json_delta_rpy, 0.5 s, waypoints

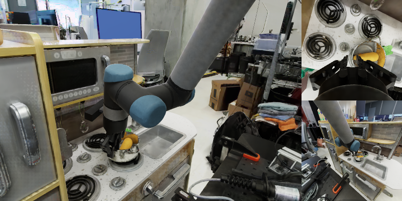R 665 56 79, 21 -7 -98, 34 -93 14, 30. Camera 223 390 473, 60 -71 -36, -75 -66 4

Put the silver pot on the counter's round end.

{"arm": {"position": {"x": 0.3, "y": -4.1, "z": 10.7}, "rotation": {"roll": -0.1, "pitch": -0.1, "yaw": -0.3}, "grip": 0.00}}
